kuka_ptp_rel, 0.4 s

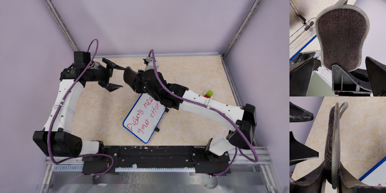R joints 60 92 84 -15 23 41, 292 94 294, 76 54 -37, 32 -80 -50, 12. L joints -3 80 83 -54 40 -70, 321 159 300, 46 -66 -60, 58 -29 76, 88. Camera -108 19 861, 49 4 -87, 0 -100 -4

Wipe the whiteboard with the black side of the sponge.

R: PTP_REL {A1 3.40, A2 2.91, A3 3.76, A4 -0.99, A5 4.00, A6 -39.17}
R: GRIP(0.0)
L: PTP_REL {A1 7.38, A2 10.12, A3 9.99, A4 -11.60, A5 8.93, A6 13.20}
L: GRIP(74.7)
